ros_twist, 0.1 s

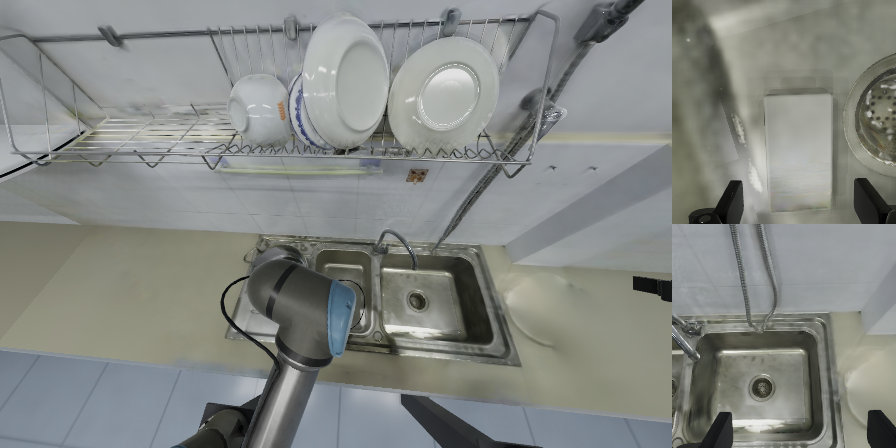R 383 -430 612, 48 0 -88, 0 -100 1, 88. L 393 79 -125, -5 -3 -100, 98 -22 -5, 75. Camera 260 62 941, 52 8 -85, 9 -100 -4

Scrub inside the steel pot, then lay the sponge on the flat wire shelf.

right_twist: {linear: {x: 0.000, y: 0.000, z: 0.000}, angular: {x: 0.00, y: 0.00, z: 0.00}}
right_gripper: {position: 0.088}
left_twist: {linear: {x: 0.010, y: 0.019, z: -0.073}, angular: {x: 0.04, y: 0.00, z: 0.03}}
left_gripper: {position: 0.075}
